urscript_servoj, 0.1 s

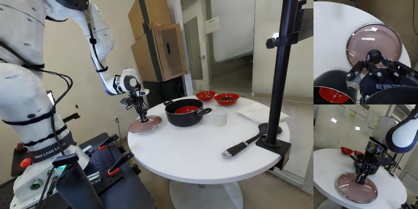R joints 8 25 10 -141 -18 165 35, 431 167 64, -2 -1 -100, 0 100 -1, 45. Camera 128 -522 399, 51 80 -33, 77 -59 -23
servoj([0.1338, 0.4295, 0.1788, -2.4689, -0.3179, 2.8746, 0.6133])
rq_move(125)

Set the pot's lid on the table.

servoj([0.1562, 0.4619, 0.1593, -2.4316, -0.3319, 2.8894, 0.6305])
rq_move(241)
